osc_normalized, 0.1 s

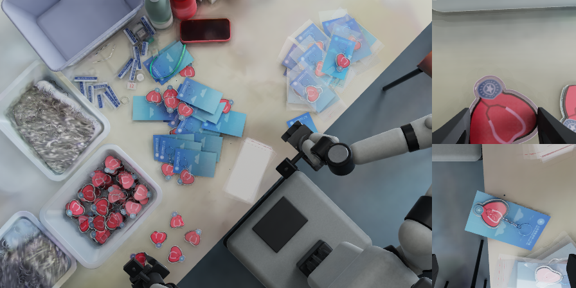R 307 -183 178, 0 -1 -100, 100 0 0, 89. L 408 398 55, 68 -2 -73, -3 -100 -1, 47. Camera 424 63 1536, 5 -6 -100, -71 -70 0

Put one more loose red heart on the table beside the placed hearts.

[0.000, 0.000, 0.000, 0.000, 0.000, 0.000, -1.00, 0.008, 0.008, -0.043, 0.008, -0.011, 0.000, 0.18]
